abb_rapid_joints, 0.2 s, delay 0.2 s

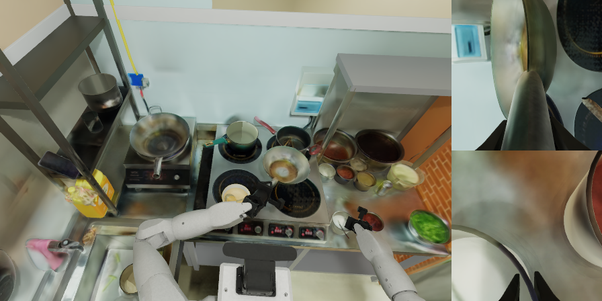R joints -2 -67 21 85 -94 -32 -30, 563 -619 -93, 50 -22 -84, -40 -92 0, 11. L joints 53 31 -66 -119 -39 47 43, 573 -102 230, 79 -48 -39, -38 13 -92, 31. Camera -42 76 1209, 64 3 -77, 7 -100 2
T_ROB_R: MoveAbsJ [-2.0,-66.6,20.6,84.5,-94.0,-31.8,-30.4], vmax, fine, tool0;
T_ROB_R: g_MoveTo 11.4;
T_ROB_L: MoveAbsJ [53.1,31.3,-66.3,-119.1,-38.9,46.7,42.7], vmax, fine, tool0;
T_ROB_L: g_MoveTo 31.4;

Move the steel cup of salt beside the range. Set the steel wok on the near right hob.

T_ROB_R: MoveAbsJ [-2.3,-66.1,21.2,83.9,-92.7,-31.6,-30.2], vmax, fine, tool0;
T_ROB_R: g_MoveTo 0.0;
T_ROB_L: MoveAbsJ [46.9,24.3,-70.9,-118.9,-46.6,48.1,42.6], vmax, fine, tool0;
T_ROB_L: g_MoveTo 0.0;
